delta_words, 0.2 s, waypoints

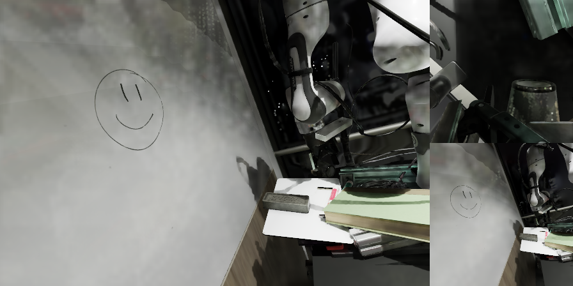R 289 401 762, 3 100 -4, -92 1 -40, 89. Camera 419, -8 18 98, 92 39 0

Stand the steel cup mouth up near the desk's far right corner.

R left 10 up 12 away 16 tipnear 21 tipright 9 close 1
